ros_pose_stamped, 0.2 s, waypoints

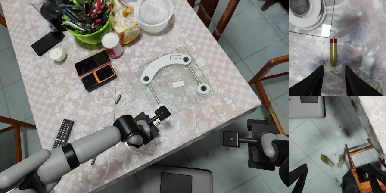R 310 -189 151, 2 -2 -100, 100 -2 2, 89. L 352 144 30, 17 -19 -97, -76 -65 0, 30. Camera 240 70 809, 29 14 -95, 11 -99 -11
right_pose: {position: {x: 0.3104, y: -0.1891, z: 0.1505}, orientation: {x: 0.714, y: 0.700, z: 0.000, w: 0.012}}
right_gripper: {position: 0.0892}
left_pose: {position: {x: 0.3521, y: 0.1438, z: 0.0299}, orientation: {x: 0.899, y: -0.418, z: 0.119, w: 0.053}}
left_gripper: {position: 0.0302}

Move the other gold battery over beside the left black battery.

right_gripper: {position: 0.0890}
left_pose: {position: {x: 0.3524, y: 0.1440, z: 0.0213}, orientation: {x: 0.899, y: -0.418, z: 0.120, w: 0.053}}
left_gripper: {position: 0.0321}
